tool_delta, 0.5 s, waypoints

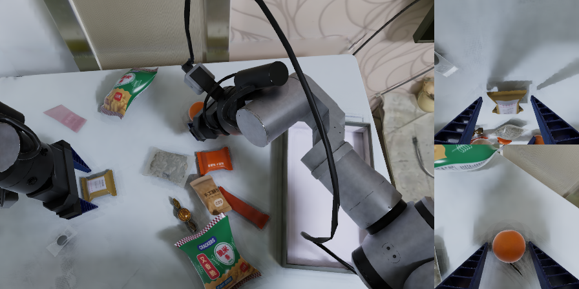R -36 749 418, -51 75 43, 64 0 77, 64. L -248 747 252, 26 96 8, -29 0 96, 76. Camera 768, 0 91 42, 100 0 0

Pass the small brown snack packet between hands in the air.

R501501501500501500477 L501502505500500500477
